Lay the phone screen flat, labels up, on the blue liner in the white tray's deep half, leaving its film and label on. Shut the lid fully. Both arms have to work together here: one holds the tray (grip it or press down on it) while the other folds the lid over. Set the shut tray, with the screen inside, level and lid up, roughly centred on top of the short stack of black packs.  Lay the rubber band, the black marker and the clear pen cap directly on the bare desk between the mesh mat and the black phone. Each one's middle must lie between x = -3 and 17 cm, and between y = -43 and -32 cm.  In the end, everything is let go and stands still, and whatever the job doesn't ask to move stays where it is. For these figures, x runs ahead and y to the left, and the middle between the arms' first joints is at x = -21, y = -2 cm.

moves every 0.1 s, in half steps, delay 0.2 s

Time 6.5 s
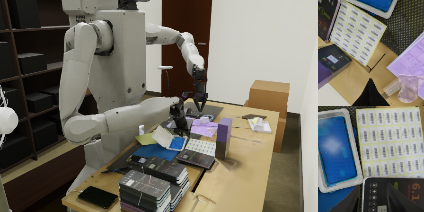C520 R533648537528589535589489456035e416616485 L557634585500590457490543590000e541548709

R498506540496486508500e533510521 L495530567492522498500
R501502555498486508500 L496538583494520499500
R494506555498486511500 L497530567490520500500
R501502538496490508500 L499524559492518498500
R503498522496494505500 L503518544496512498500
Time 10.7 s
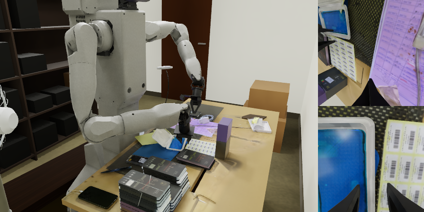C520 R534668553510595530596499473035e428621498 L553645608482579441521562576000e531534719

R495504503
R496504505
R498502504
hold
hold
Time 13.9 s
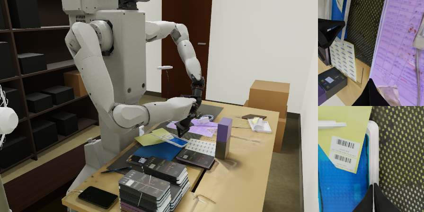C520 R527668573475594523566499575002e457608493 L553645608482579441521562576000e531534719

R501498504499462498499e545468498
R495502511498462501499e545466498
R500498507497468499498
R506500501499474498498
R502500499499486498498
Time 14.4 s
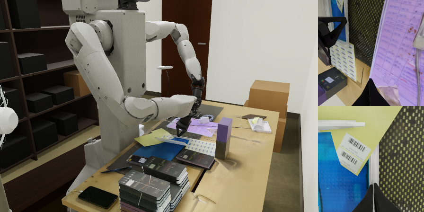C520 R527668575470594513537499593002e467600492 L553645608482579441521562576000e531534719

R499502496
R501500494
R499502496
R499502496
hold
R501500497500500500540
R501500497500500500540
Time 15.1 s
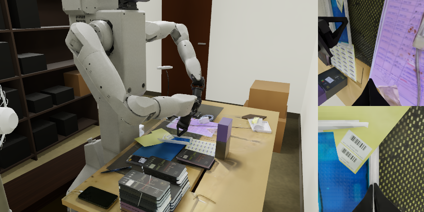C520 R526668576469595511528499596002e469599493 L553645608482579441521562576000e531534719

R500500500500500500539
R500500500500500500518
R501498502500500500506
hold
hold
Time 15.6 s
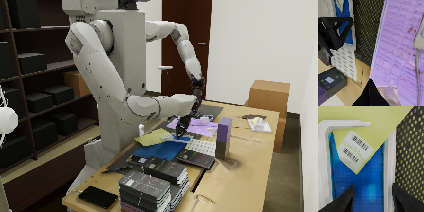C520 R526668576469595510528499596049e469599493 L553645608482579441521562576000e531534719

hold
R500490500
R500478500
R491458487501500497500
R481442479499500496500e498464451
R463438453497502492500e480456424
R456440431495504489500
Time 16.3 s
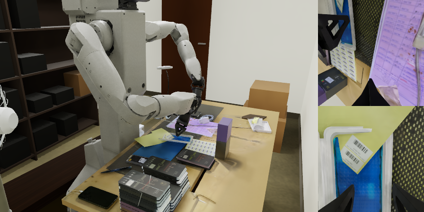C520 R525663576470595510528499596049e468597490 L553645608482579441521562576000e531534719

R447452432496504491500
R450464437497504492500
R457472452498502494500
R456478453498502494500e457470444
R451484446497504492500e447470444
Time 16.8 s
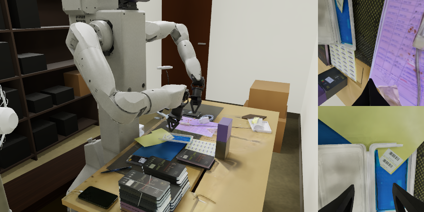C520 R514651562477597508530499595049e460589473 L553645608482579441521562576000e531534719

R455484448497502492500
R452490441495504493500
R449494443495504493500
R450494447498502494500
R448496446499502496500
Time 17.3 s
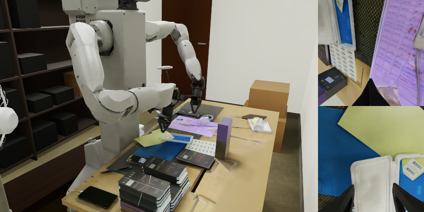C520 R503647551484598506532500595049e447584462 L553645608482579441521562576000e531534719

R449494443498504494500e411494469
R448496446497502495500e410498474
R443498449498504497500
R436502452498502497500
R445496451498502494500
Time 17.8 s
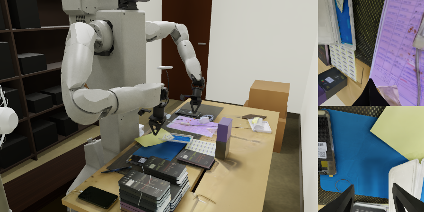C520 R491646536490599503534500594049e426580453 L553645608482579441521562576000e531534719

R446496445498502494500e401482483
R443496445498502494500e393482488
R439500452498504497500
R442500457
R455498463499502498500
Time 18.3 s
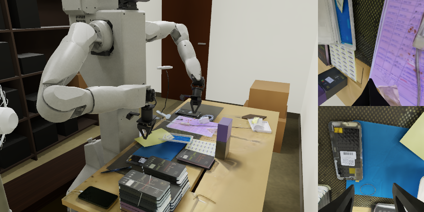C520 R481644525497600501535500594049e407575448 L553645608482579441521562576000e531534719

R466496468499502496500e432480500
R469498473e440488504
R469502480500502500500
R477502487
R483500492
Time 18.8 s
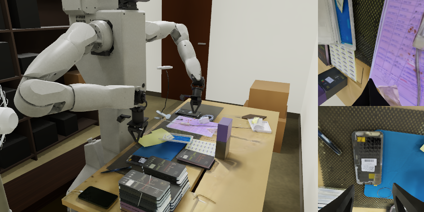C520 R472643516499600500537500593049e392570447 L553645608482579441521562576000e531534719

R487500492499498498500
R486500490
R483500490
R483500490500502500500
R487500492
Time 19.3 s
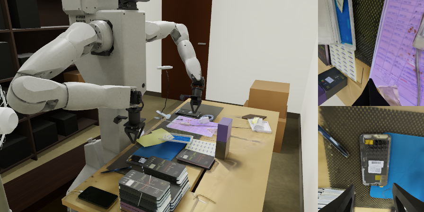C520 R469643513501600499537500593049e386567447 L553645608482579441521562576000e531534719

R489500498
R494500502
R498500504
R498502504
R498502504
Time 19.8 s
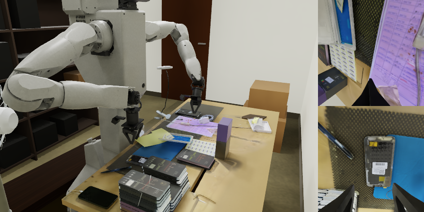C520 R468643512501600499538501593049e384566447 L553645608482579441521562576000e531534719

hold
hold
hold
R498508504502498499540
R495518506502498499540
R486542515500500500527
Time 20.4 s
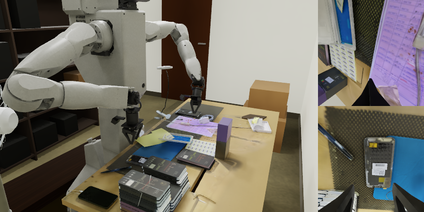C520 R468643512501600499538500593056e384566447 L553645608482579441521562576000e531534719

R480558523499500503507
R480572523
R488568525e496546522
R495546513e492536520
R494542509
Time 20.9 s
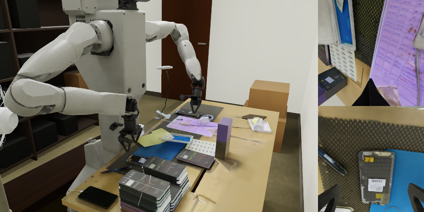C520 R464655516501600499537500593089e383570449 L553645608482579441521562576000e531534719

R497542507
R506536501
R506526501
R503522501
R502520499
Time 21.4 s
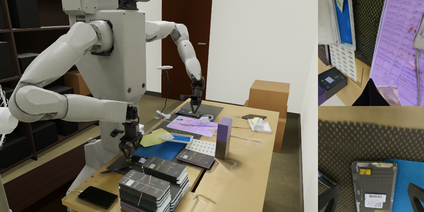C520 R464664517501600499537500593089e383576452 L553645608482579441521562576000e531534719

R503520498e494514509
R502518499e495514511
R498518501
R498516501
R503514498
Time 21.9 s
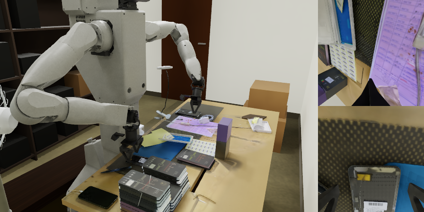C520 R465668517501600500537500593089e383579454 L553645608482579441521562576000e531534719

R501510502
R498506501
hold
hold
hold
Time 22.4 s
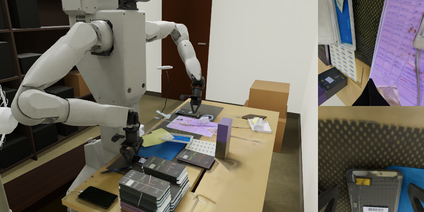C520 R465670517501600500537500593089e384580454 L553645608482579441521562576000e531534719

R500504500500500500494
R502506499500500500494
R500506500500500500488
R500502500500500500488
R500500500500500500488
R501500502500500500488
R507492507500500500488
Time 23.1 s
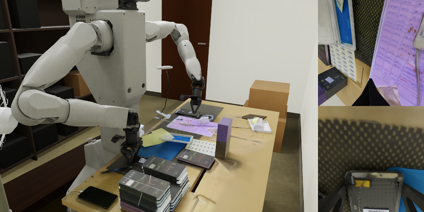C520 R465671517501600499537500593070e384580454 L553645608482579441521562576000e531534719

R513484513500500500488
R525468519502498499494
R531456527502496499494
R545446530501496497494
R553442532499496496504
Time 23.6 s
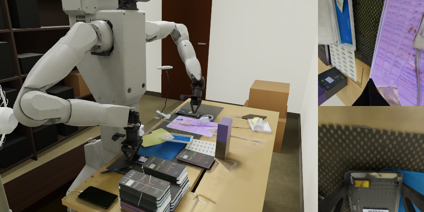C520 R465668520498600500537501593070e386582455 L553645608482579441521562576000e531534719

R555450542
R554456548502496496500
R558464553
R560466553501496497500
R542478537
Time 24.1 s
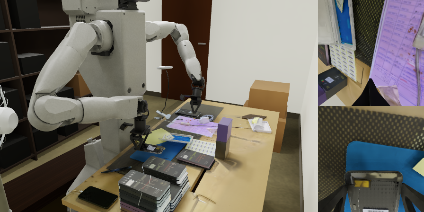C520 R476658529499600500534501594070e397587456 L553645608482579441521562576000e531534719

R543484538
R545486542
R550486541499498498500
R557484558502496496500e586516519
R555488559e591510520
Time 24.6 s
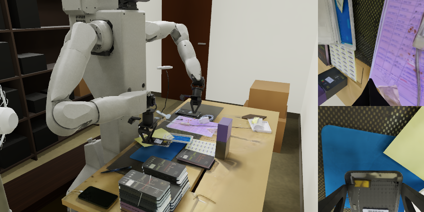C520 R485654538499600499533501594070e411594461 L553645608482579441521562576000e531534719

R553490546
R557492551501498497500
R551500557e581508530
R546504553500498500500e580502528
R550502556
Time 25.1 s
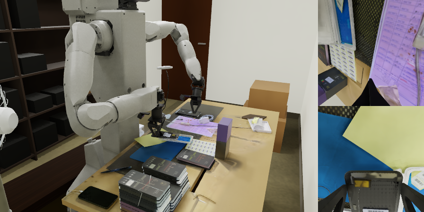C520 R497653553499600500532500595070e431599468 L553645608482579441521562576000e531534719

R553506556501498497500
R543510553
R535518551e554506536
R531524542499498498500e547504531
R528524534
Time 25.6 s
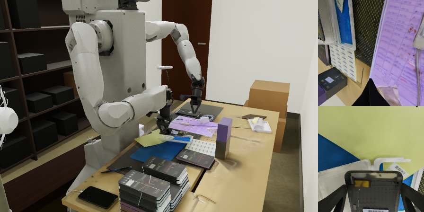C520 R507656566500600501530499595070e445602477 L553645608482579441521562576000e531534719

R529512529
R520506518
R513508513
R511512509
R512514507
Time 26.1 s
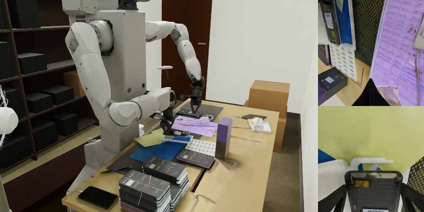C520 R512660572500600500529500596070e452603482 L553645608482579441521562576000e531534719

R510512510
R505512511
R506512508
R507510510
R507508507
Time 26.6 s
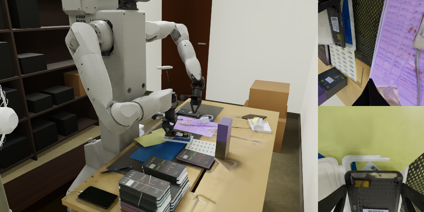C520 R514663574501600500529500596070e453604484 L553645608482579441521562576000e531534719

R503504505
hold
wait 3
R498502497501496502500
R492504496502494506500
R494510495502498506500
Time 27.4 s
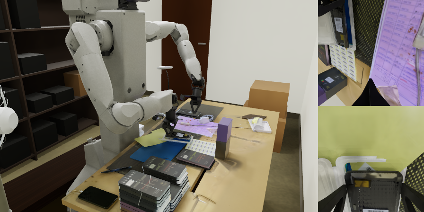C520 R515665575501600500528500596070e453605485 L553645608482579441521562576000e531534719

R499512496502500506500
R502508496
R501504497
hold
hold
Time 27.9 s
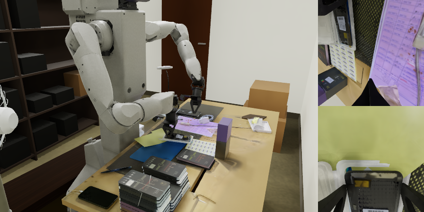C520 R514667574497600501527500596070e453605485 L553645608482579441521562576000e531534719

R499498498498500501514
R499500498498500501511
R500500500500500500507
hold
hold
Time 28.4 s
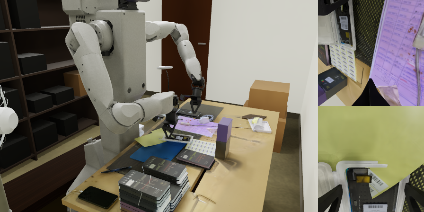C520 R514667574496600501527500596080e453605485 L553645608482579441521562576000e531534719

hold
R500486500
R500472500
R501450494503500498500
R505432489507502495500
R510426469513502491500 L493506493
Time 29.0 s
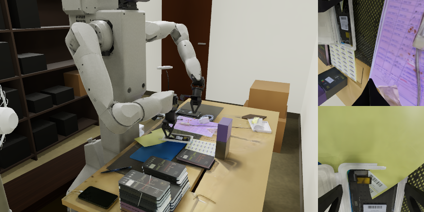C520 R512664575495600502526500597080e453604484 L553645608482579441521562576000e531534719

R508436448515504487500 L485510486497500499500
R502454446515504490500 L484512484
R495470436516502492500e446462431 L469520475
R493474432522500493500e432458428 L460524467
R494474431519502492500 L460522467
